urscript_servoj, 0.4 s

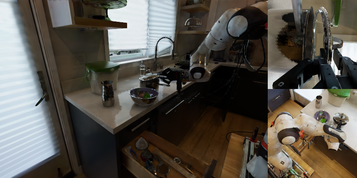R joints 6 21 -39 -124 125 110 -51, 677 -202 146, 94 33 -10, 9 5 99, 21. Camera 158 654 417, 63 -69 -36, -74 -67 0
servoj([0.1115, 0.3602, -0.6803, -2.1685, 2.1869, 1.9246, -0.8967])
rq_move(193)

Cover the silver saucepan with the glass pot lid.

servoj([0.2185, 0.2656, -0.7181, -2.1093, 1.8618, 2.2714, -0.6250])
rq_move(149)
